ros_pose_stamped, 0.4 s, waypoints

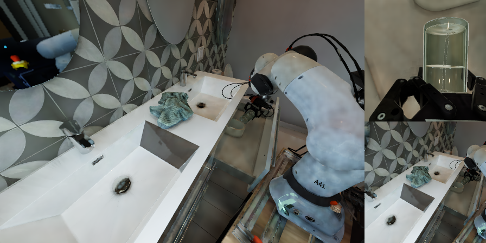R 399 -520 -216, 14 30 -94, 99 -4 13, 71. Camera 124 445 446, 58 -50 -65, -66 -75 0
pose: {position: {x: 0.3994, y: -0.5203, z: -0.2162}, orientation: {x: -0.702, y: -0.692, z: -0.157, w: 0.059}}
gripper: {position: 0.0712}

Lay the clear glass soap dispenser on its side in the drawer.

pose: {position: {x: 0.3987, y: -0.5206, z: -0.2280}, orientation: {x: -0.702, y: -0.692, z: -0.157, w: 0.059}}
gripper: {position: 0.0314}
